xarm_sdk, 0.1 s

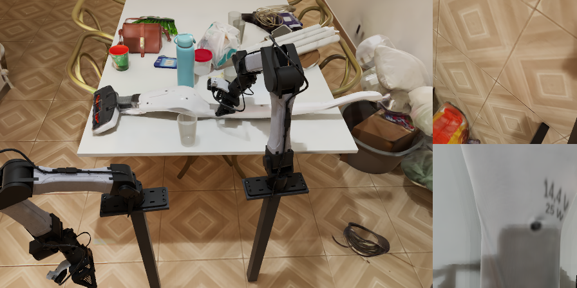R 361 -95 62, 16 54 -82, 98 -15 9, 87. L -120 404 -246, -46 -36 -82, 80 24 -55, 94. Camera -647 102 907, 68 -13 -72, -16 -99 3
right.set_servo_cartesian([361.5, -94.9, 62.1, 173.7, -34.1, 84.9])
right.set_gripper_position(788)
left.set_servo_cartesian([-119.7, 404.3, -246.4, -145.9, 10.1, 113.5])
left.set_gripper_position(850)

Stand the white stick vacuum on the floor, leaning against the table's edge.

right.set_servo_cartesian([377.6, -86.4, 42.0, 171.4, -34.2, 85.0])
right.set_gripper_position(766)
